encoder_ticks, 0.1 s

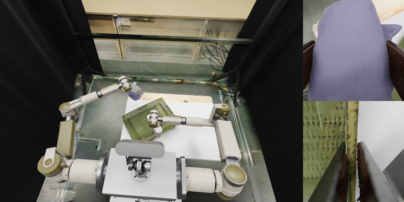R joints -19 85 -95 -107 -91 -34, 351 -42 121, -5 -3 -100, -83 -56 6, 8. L joints 7 74 -71 -73 67 -32, 673 141 195, 34 -16 -93, -44 -90 0, 64. Camera -102 -47 1304, 53 4 -85, 7 -100 0
1828,3016,973,836,1008,1657,8,2131,2887,1242,1222,2808,1689,64

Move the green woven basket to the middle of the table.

1820,2995,933,832,1009,1818,0,2151,2904,1278,1232,2793,1705,24
